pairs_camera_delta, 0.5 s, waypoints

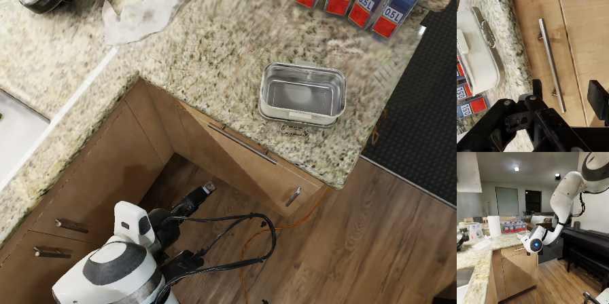R -50 89 788, 60 -44 67, -46 49 74, 45. Camera 794, 0 -32 -95

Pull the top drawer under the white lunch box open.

position x=+68 y=-84 z=+125 rotation rx=+1.8 ry=+7.4 rz=-19.3 grip=-1
